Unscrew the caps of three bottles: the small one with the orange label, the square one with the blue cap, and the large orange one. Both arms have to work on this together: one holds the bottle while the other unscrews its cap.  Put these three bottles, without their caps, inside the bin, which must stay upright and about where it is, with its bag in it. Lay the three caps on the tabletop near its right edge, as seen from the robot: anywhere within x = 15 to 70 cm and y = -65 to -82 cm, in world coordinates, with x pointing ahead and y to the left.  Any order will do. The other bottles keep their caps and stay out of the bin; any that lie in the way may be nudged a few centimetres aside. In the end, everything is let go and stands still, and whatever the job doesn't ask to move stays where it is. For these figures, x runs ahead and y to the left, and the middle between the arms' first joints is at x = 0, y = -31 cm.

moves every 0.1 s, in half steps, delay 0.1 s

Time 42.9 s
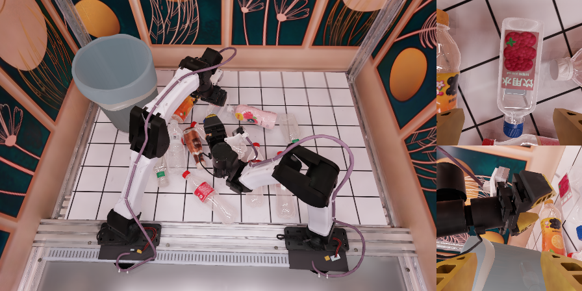C561 R495682376484502599517598501054 L491701413513594532593500463076

L498492501
L497496499
L496500495
L496502495
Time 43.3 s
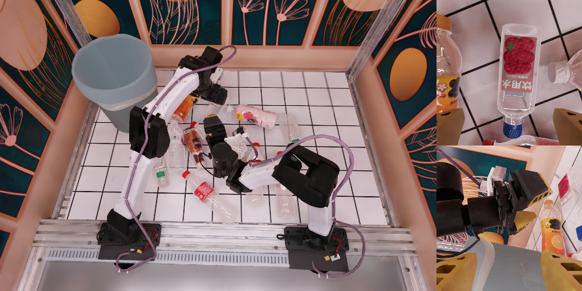C561 R496682376484502599518598501054 L492699414513594533593500463076

L497504497
L497502499
hold
hold
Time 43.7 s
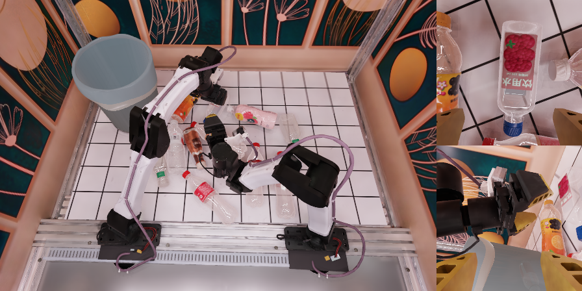C561 R496682376484502599517598501054 L492700413513594532593500463076

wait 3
L513514508505504494500
L526532517507510489500
L525558519508512493500
L523566520509514495500
